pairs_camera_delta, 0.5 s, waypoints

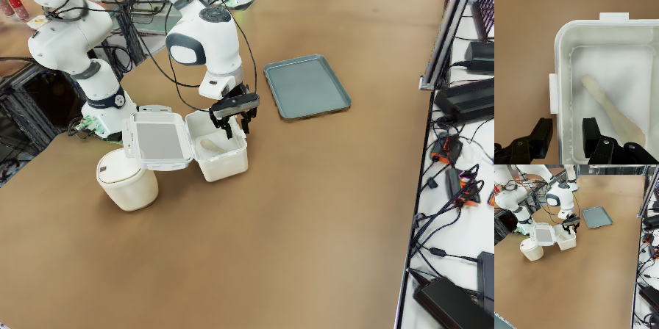R -30 -100 986, 12 65 75, -95 29 -10, 34. Camera 743, -12 -65 -75

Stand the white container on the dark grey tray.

position x=+3 y=+1 z=-2 rotation rx=-0.1 ry=+0.2 rz=+0.3
